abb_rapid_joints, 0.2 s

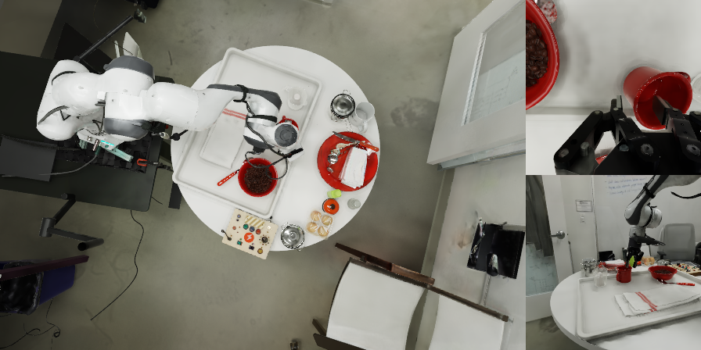R joints -4 46 7 -88 9 134 0, 710 57 91, 1 20 -98, 8 98 20, 43. Camera 675 -247 1351, -2 11 -99, 99 15 0
MoveAbsJ [-4.5,45.8,7.3,-88.2,9.3,134.2,-0.1], vmax, fine, tool0;
g_MoveTo 43.2;

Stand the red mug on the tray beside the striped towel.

MoveAbsJ [-4.3,47.4,7.4,-87.3,9.1,135.0,-0.7], vmax, fine, tool0;
g_MoveTo 43.0;
